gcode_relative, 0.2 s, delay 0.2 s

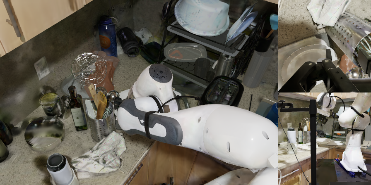R 354 277 400, 28 32 -91, 12 92 36, 46. Camera -274 239 1206, 68 -1 -73, -2 -100 0

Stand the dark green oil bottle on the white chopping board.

G91 G1 X-8.4 Y22.7 Z16.4 A-2.2 B-0.6 C1.5 S46.0
